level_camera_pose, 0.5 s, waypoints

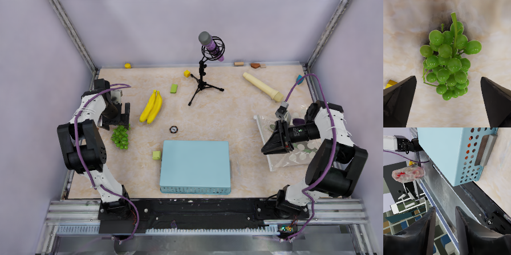R 244 782 339, -88 48 3, 48 88 5, 25. L -355 895 506, -1 97 23, 100 1 3, 84. Camera 964, -3 87 48, 100 3 0
R561695335412548503548588505025 L411724376499597523600501503084

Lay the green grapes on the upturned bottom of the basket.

R561695334412547502547588504024 L411732377499598522600501502084
